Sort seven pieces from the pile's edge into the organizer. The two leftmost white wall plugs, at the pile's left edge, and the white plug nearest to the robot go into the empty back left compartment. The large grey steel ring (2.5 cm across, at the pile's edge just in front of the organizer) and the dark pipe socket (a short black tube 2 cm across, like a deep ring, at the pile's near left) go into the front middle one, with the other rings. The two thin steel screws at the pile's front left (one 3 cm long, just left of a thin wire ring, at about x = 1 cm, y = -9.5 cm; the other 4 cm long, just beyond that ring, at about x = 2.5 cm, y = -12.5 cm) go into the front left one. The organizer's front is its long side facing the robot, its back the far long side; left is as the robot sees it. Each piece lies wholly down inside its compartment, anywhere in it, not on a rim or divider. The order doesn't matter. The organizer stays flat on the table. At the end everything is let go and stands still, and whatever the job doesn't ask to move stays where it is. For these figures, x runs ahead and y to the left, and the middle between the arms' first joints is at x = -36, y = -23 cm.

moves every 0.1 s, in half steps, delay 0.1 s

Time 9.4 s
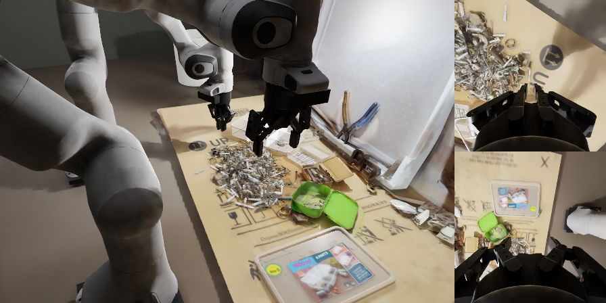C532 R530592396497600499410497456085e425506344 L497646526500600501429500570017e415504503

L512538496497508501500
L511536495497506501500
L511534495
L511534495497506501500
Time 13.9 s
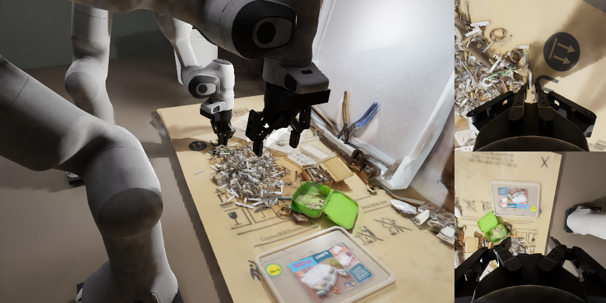C532 R530592396497600499410497456085e425506344 L498663526500600500433500574017e430511507

hold
hold
L498500499502502501483
L497500501502500501483
L497500501502500501486
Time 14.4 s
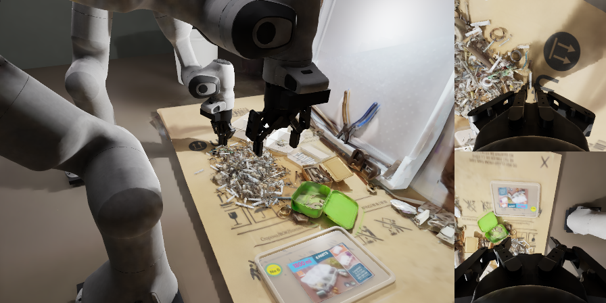C532 R530592396497600499410497456085e425506344 L498663526500600500433500574010e430511507

L497500501502500501494
hold
hold
L501498503
L504496505
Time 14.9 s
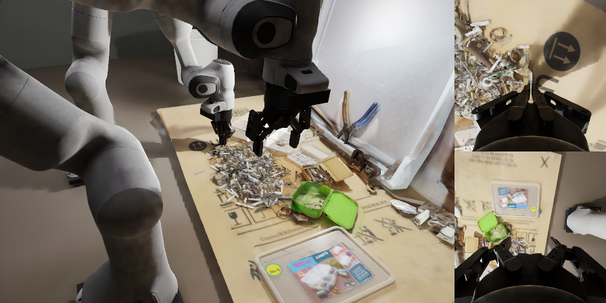C532 R530592396497600499410497456085e425506344 L498663526500600500433500574004e430511507

L504490505
L506482506
L503456507
L501430506
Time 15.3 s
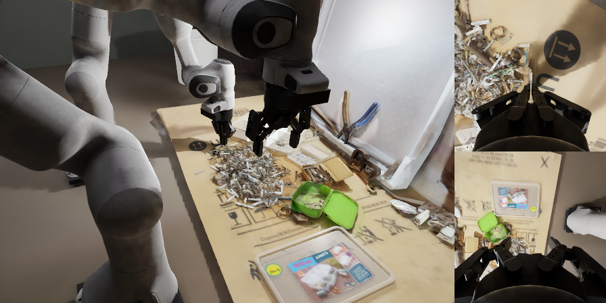C532 R530592396497600499410497456085e425506344 L499662527501600500433500575004e430511507

L502410508500486500496
L502398511500470500496
L503402517500456500496
L506412521501448503496
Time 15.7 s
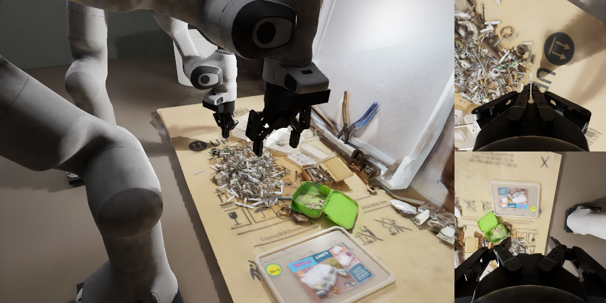C532 R530592396497600499410497456085e425506344 L501653529502600500428501570004e424508506

L511428527501444503496
L517440533499444504496
L525454538499442504496
L529462543499442504496
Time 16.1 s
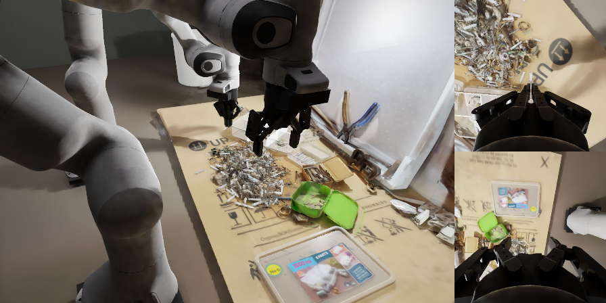C532 R530592396497600499410497456085e425506344 L505643533502600501412501548004e419505505

L534472546498442503496
L537484549498442503496
L540492548498440503496
L543498548497440505496
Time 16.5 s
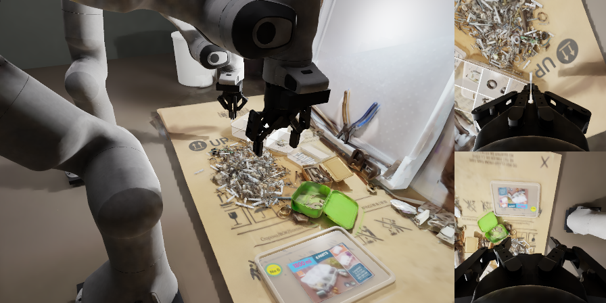C532 R530592396497600499410497456085e425506344 L509638541502600502402502522004e420506506

L546498547497440505496
L547498548495440504496
L547496548496438502496
L547494548496438502496
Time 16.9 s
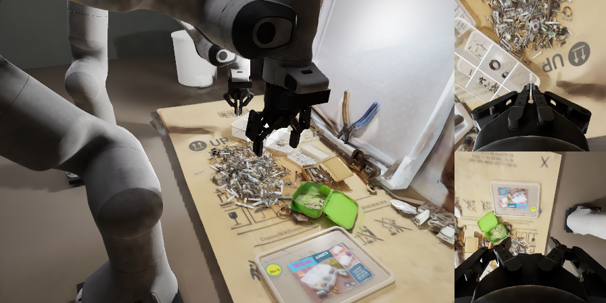C532 R530592396497600499410497456085e425506344 L516638548501600502400501493004e426509508

L547494548496438502496
L548494546496440502496
L548494546494440501496
L550494547493440503496
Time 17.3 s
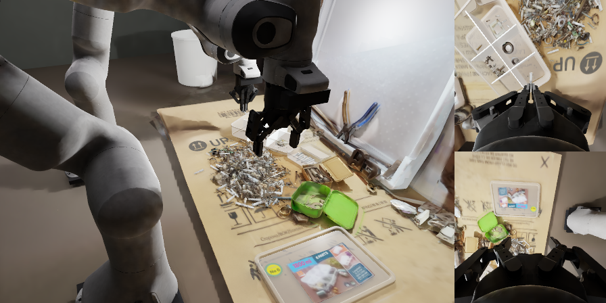C532 R530592396497600499410497456085e425506344 L522637556501600503406502465004e431512510

L550494547493440503496
L551494550496440502496
L552502549496440502496
L551510546496440502496
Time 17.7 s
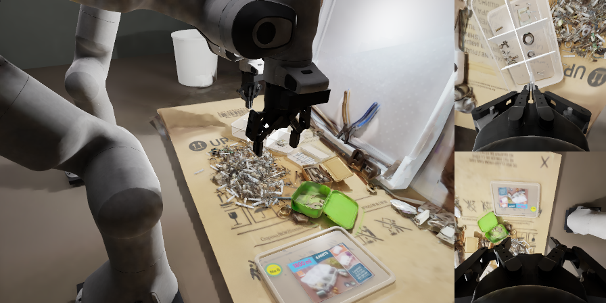C532 R530592396497600499410497456085e425506344 L528637564501600502420502440004e437516512

L543532533496448502496
L537554524496456502496
L523570508496470502496
L516574498496482502496
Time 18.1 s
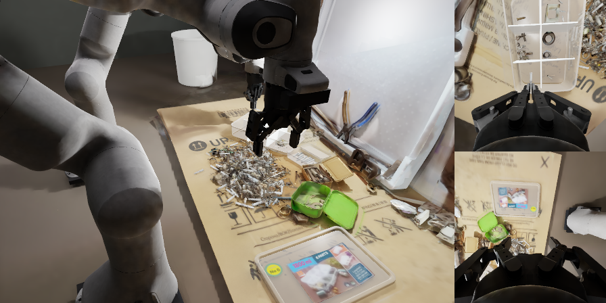C532 R530592396497600499410497456085e425506344 L533642569500600502436501423004e443522514

L514552497498488499496
L516544494498492496496
L518536490498492496496
L518526490498494496496
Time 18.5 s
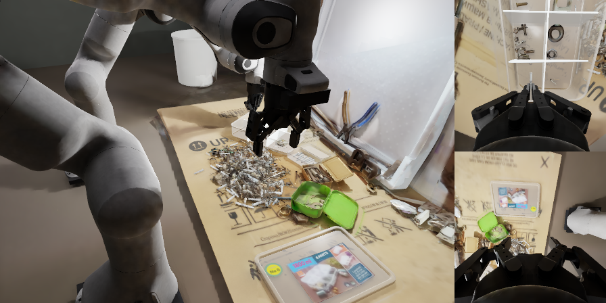C532 R530592396497600499410497456085e425506344 L533652569498600502439500421004e447527515

L518524490498494496496
L520522492498494496496
L520520492498494496496
L519516493498494496496
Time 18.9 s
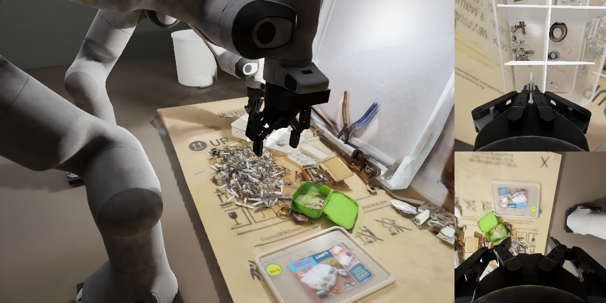C532 R530592396497600499410497456085e425506344 L533656568497600502439500421004e449529515

L517516492498494496496
L517514492498494496496
L517514492498494496496
L517514492498494496496
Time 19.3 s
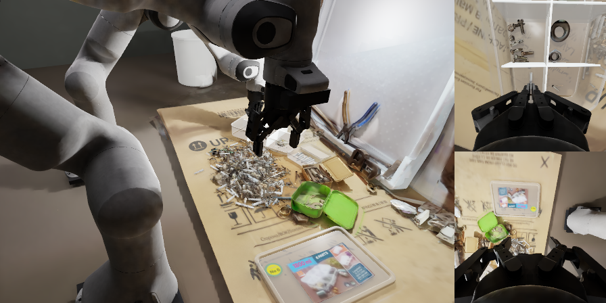C532 R530592396497600499410497456085e425506344 L533659568497600502439500421004e451531515

L518508495498494496496
L518504495498494496496
L517498497497494493496
L515496496497494493496
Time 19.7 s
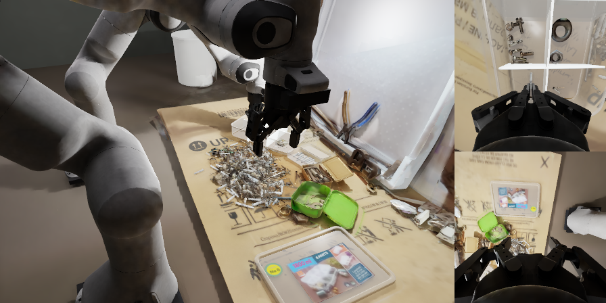C532 R530592396497600499410497456085e425506344 L534661567497600502439500421004e451532516

L514496497496494495496
L512496496498494496496
L509496497498496496496
L508498498
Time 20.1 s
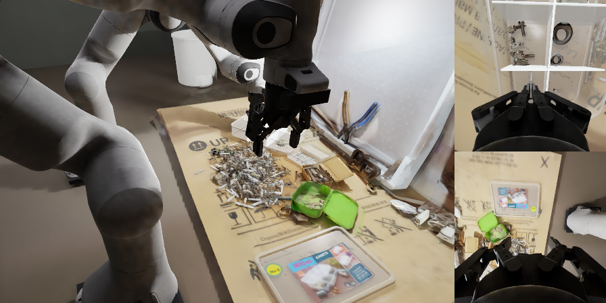C532 R530592396497600499410497456085e425506344 L535661567499600501440500420004e452532516

hold
hold
hold
hold
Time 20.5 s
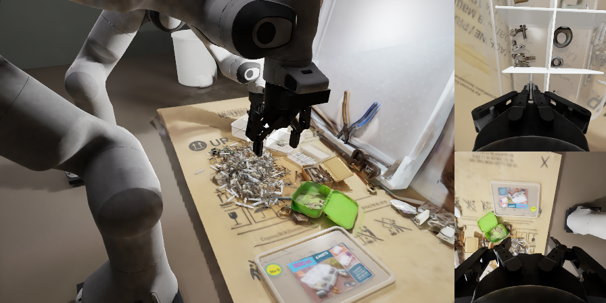C532 R530592396497600499410497456085e425506344 L536660567500600500441500419004e452532516

hold
hold
L500500500500500500514
L500500500500500500507
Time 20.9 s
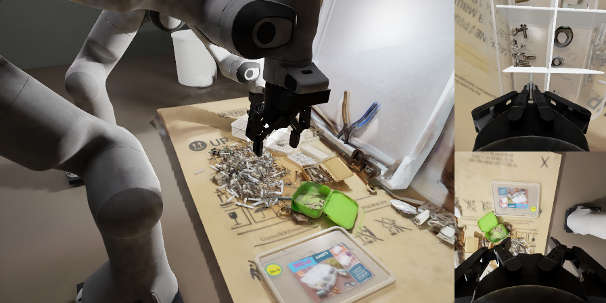C532 R530592396497600499410497456085e425506344 L536661567500600500441500419004e451532516

L500500500500500500506
hold
hold
hold
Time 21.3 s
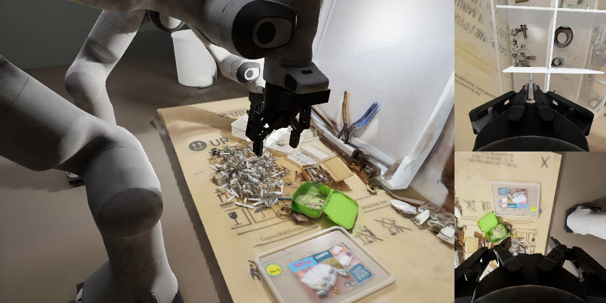C532 R530592396497600499410497456085e425506344 L536660567500600500441500419011e451532516

L500474500
L500450500
L498412499499496502500
L491378496501494503500
L478370490499480504500
L468376483500468507500
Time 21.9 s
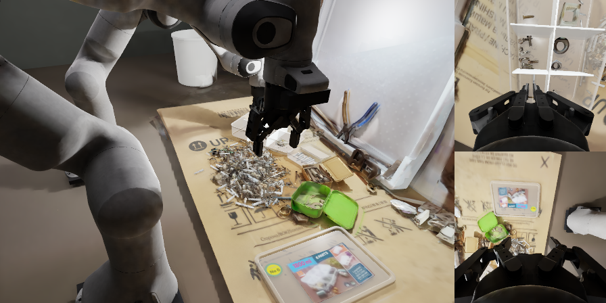C532 R530592396497600499410497456085e425506344 L539651567502600500444501417011e449529515

L450406462500458507500
L437434444502454508500
L423466428502452508500
L414484419501450510500
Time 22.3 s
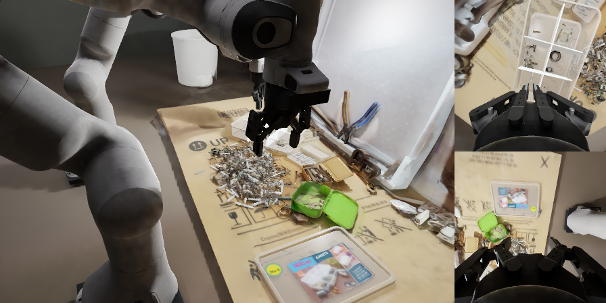C532 R530592396497600499410497456085e425506344 L538638564503600500463501407011e443522512

L413494418500450507500
L414498424502450504500
L415500425502450504500
L414500427503450502500
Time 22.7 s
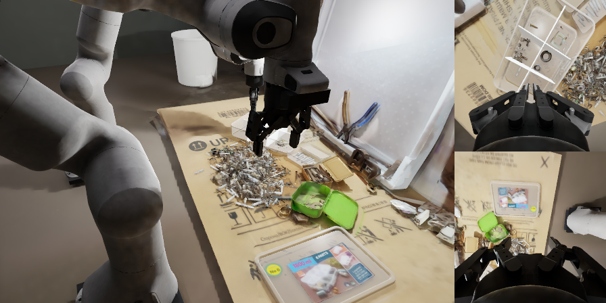C532 R530592396497600499410497456085e425506344 L530639553500600499488499401011e438516506

L415498425503450502500
L415498425503450502500
L416500423502450501500
L418502424502450501500
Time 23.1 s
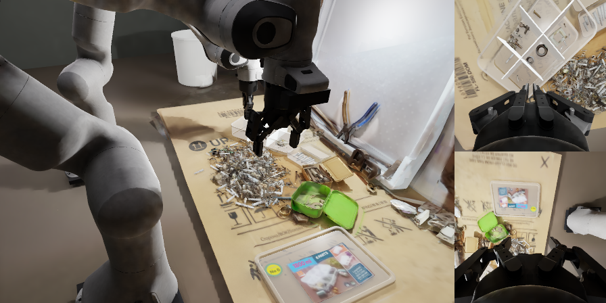C532 R530592396497600499410497456085e425506344 L523640543499600500515500401011e433512502

L419508427502450501500
L419514430502450501500
L425524436502452501500
L433528446502458501500
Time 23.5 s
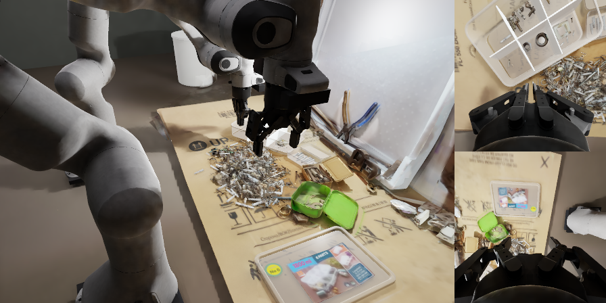C532 R530592396497600499410497456085e425506344 L516643532499600500541500409011e428509499

L441528459502466501500
L453516474500478500500
L462516482500486500500
L468516486500492500500
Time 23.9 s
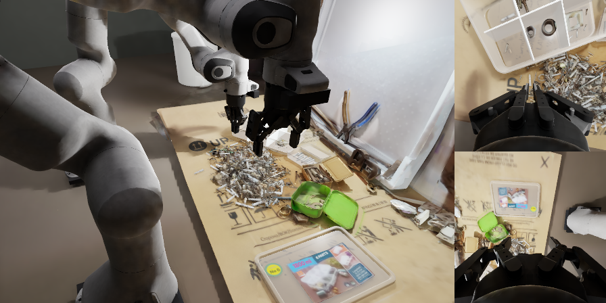C532 R530592396497600499410497456085e425506344 L511648527499600500556501417011e427509498

L473518487500494500500
L474520485
L477522485499496502500
L478526486
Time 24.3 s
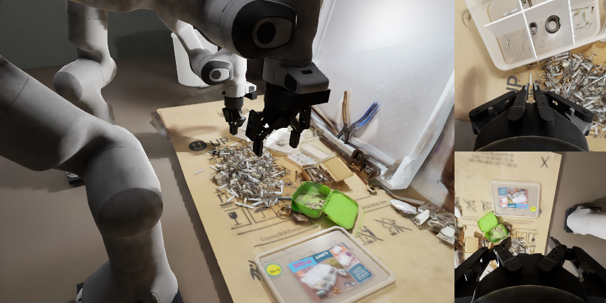C532 R530592396497600499410497456085e425506344 L509650527500600500558500419011e428509498

L481526485499496502500
L481524485
L483520486
L482514488
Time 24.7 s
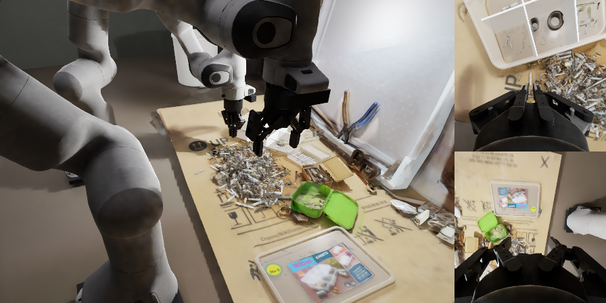C532 R530592396497600499410497456085e425506344 L509652526499600500560500420011e429509497

L483510489
L483506489
L483506489
L483506489
L485504490
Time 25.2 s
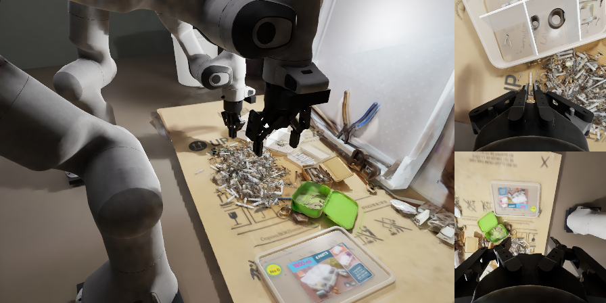C532 R530592396497600499410497456085e425506344 L508653526499600500560500420011e430510497

L488502492
L493498496
L497496501
L499494502
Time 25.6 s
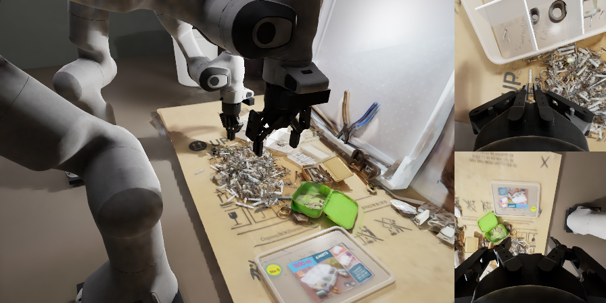C532 R530592396497600499410497456085e425506344 L507654524499600500560501420011e430510497

L498494503
L499494502
L500494500
L498496499
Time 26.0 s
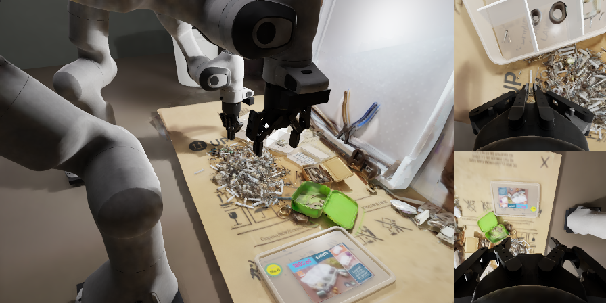C532 R530592396497600499410497456085e425506344 L507654525499600500560501420011e429510497

hold
hold
hold
hold
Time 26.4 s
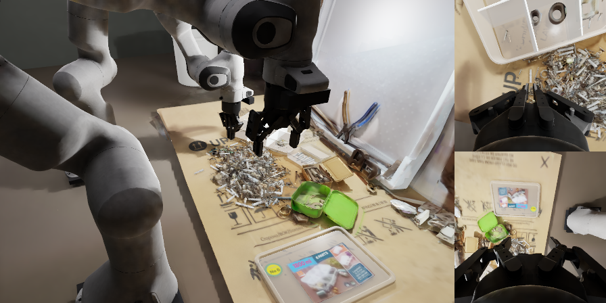C532 R530592396497600499410497456085e425506344 L507654525499600500560500420011e429509497

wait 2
L512500510500500500506
L525500524500500500506
L535506530
L543516536
L535532530
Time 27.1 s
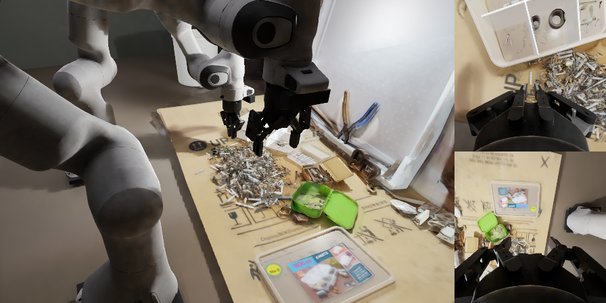C532 R530592396497600499410497456085e425506344 L509652526501600500561500421017e429510497

L527546525
L519546515
L518544509
L517540507
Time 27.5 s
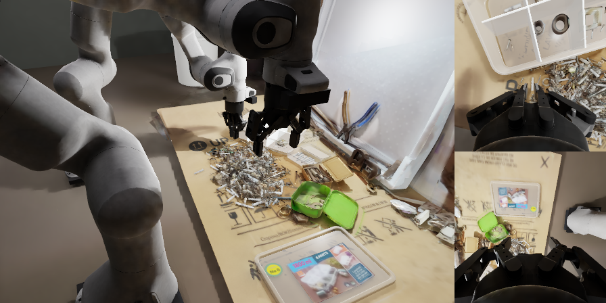C532 R530592396497600499410497456085e425506344 L510656529500600500561500421017e433512497

L519536508
L519536508
L519536508
L519532508
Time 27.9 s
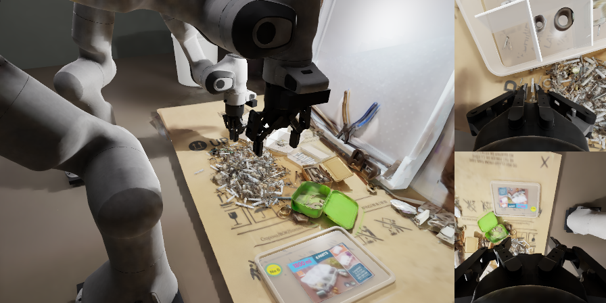C532 R530592396497600499410497456085e425506344 L510659529499600500561501421017e435513497

L519530508
L519528508
L519526508
L519522508
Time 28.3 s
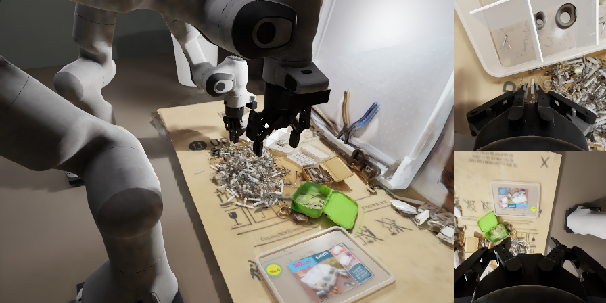C532 R530592396497600499410497456085e425506344 L510660529499600500561501421017e437514497

L519520508
L519518508
L519518508
L519518508
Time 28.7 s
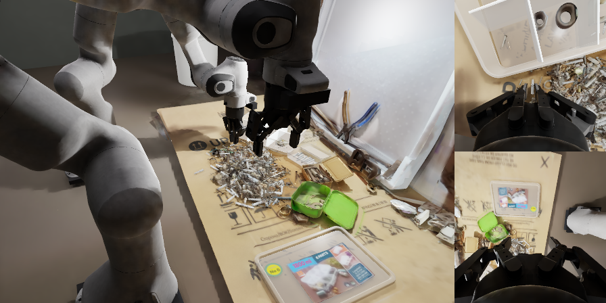C532 R530592396497600499410497456085e425506344 L510661529499600500561501421017e437515497

L514518507
L510514507
L505508503
L500500500
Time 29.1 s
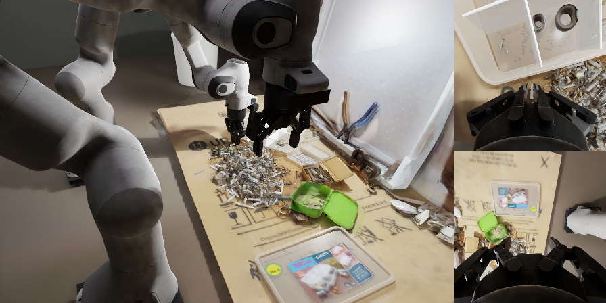C532 R530592396497600499410497456085e425506344 L512663530499600500560500420017e439516498

hold
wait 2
L500500500500500500483
L500500500500500500483
L500500500500500500486
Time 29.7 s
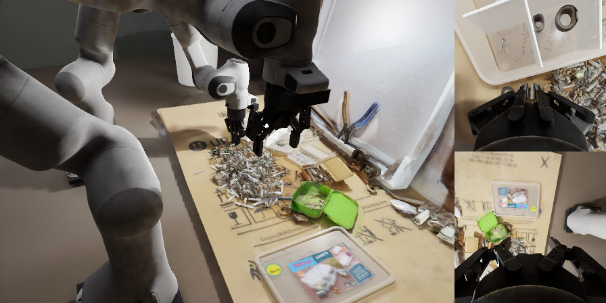C532 R530592396497600499410497456085e425506344 L512663530499600500560500420010e439516498

L499500497500500500494
L499500497500500500494
L499500497500500500494
L503498499
L506496502
L505490503
L507482504
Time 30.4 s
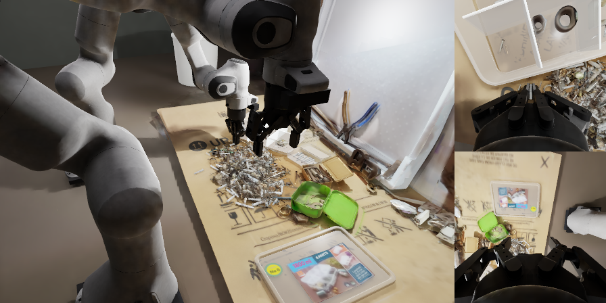C532 R530592396497600499410497456085e425506344 L512663530499600500560500420005e439516498

L502456504
L499432504
L494408506501512503494
L491390506499524504494
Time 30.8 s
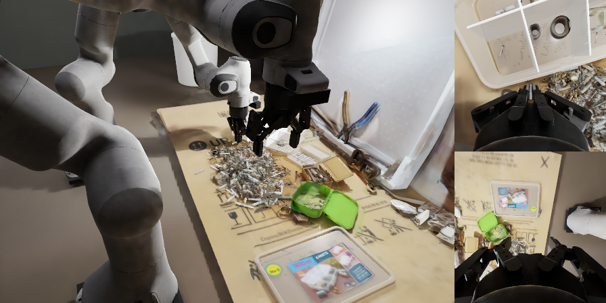C532 R530592396497600499410497456085e425506344 L515660531501600500559500419005e438516498

L492386512499536504494
L494392520499546504494
L500408533499550504494
L505424547499552504494
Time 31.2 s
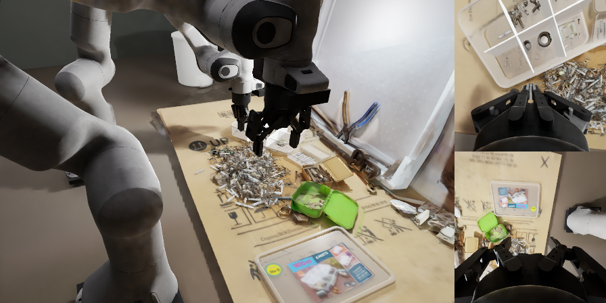C532 R530592396497600499410497456085e425506344 L518646533502600500543499410005e431511499

L511444560501554506494
L517458569501554506494
L520468571502554508494
L526480573502554508494
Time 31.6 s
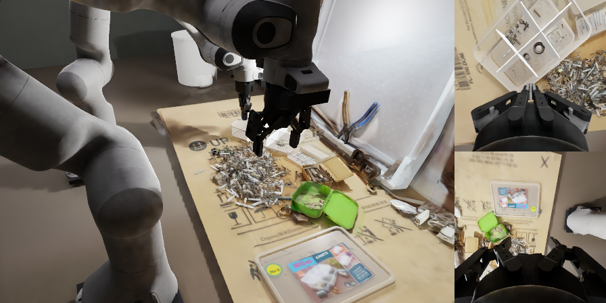C532 R530592396497600499410497456085e425506344 L522638540503600500518499402005e430510502

L532486571502554508494
L536490572503554507494
L538490573503554507494
L538490573502554508494
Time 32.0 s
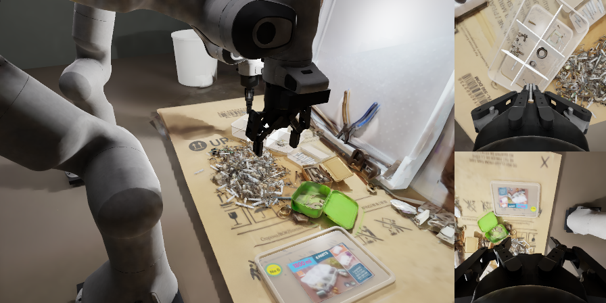C532 R530592396497600499410497456085e425506344 L527636551502600500490500401005e434513505

L538488573500554507494
L540488574500554507494
L538498573501554506494
L537508570501554506494
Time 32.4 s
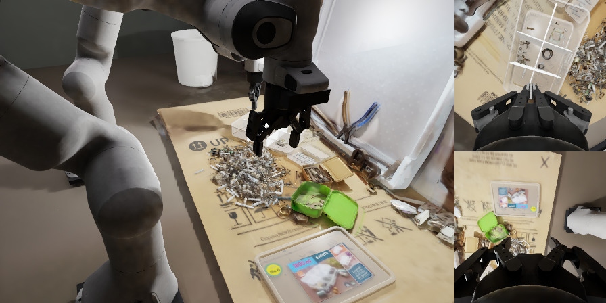C532 R530592396497600499410497456085e425506344 L534636561502600500462501407005e439518510

L525534553501544506494
L516556537500532507494
L507568519500518507494
L503570509501510506494
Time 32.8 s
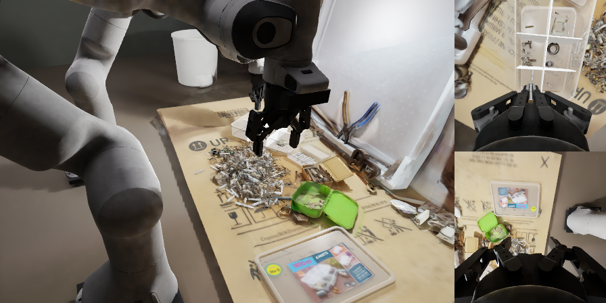C532 R530592396497600499410497456085e425506344 L537642567501600500444500417005e445524515

L504544508
L504534508
L506524509
L505514511
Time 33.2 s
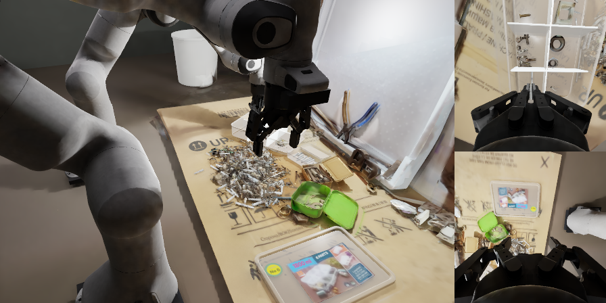C532 R530592396497600499410497456085e425506344 L537653567499600500441499419005e449529516

L505514511
L505514511
L505512511
L505508511
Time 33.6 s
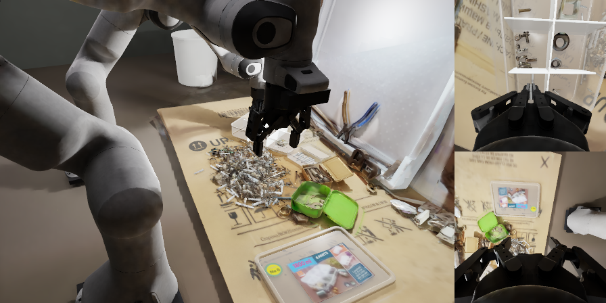C532 R530592396497600499410497456085e425506344 L537657567499600500441499419005e450531517

L505506511
L505504511
L505504511
L505504511
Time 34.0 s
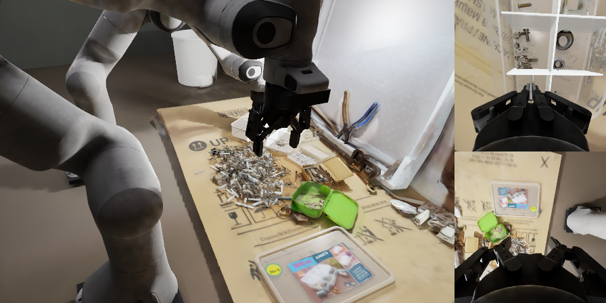C532 R530592396497600499410497456085e425506344 L538660567499600500441499419005e452533517

L505498511
L505494511
L505490511
L503488509
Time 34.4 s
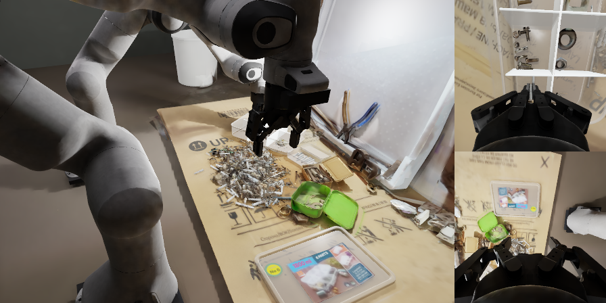C532 R530592396497600499410497456085e425506344 L538661568499600500441499419005e452534518

L503490509
L503490509
L503490507
L501492506
L499494502
L497496501
